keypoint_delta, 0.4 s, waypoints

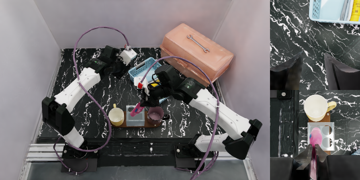R 29 679 331, -81 59 -2, -1 2 100, 7. L -78 721 551, 39 70 60, 66 24 -71, 38. Camera 943, 0 86 51, 100 0 0

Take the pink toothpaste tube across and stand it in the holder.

R498507501503504512504503499 L512505513475521493466516495
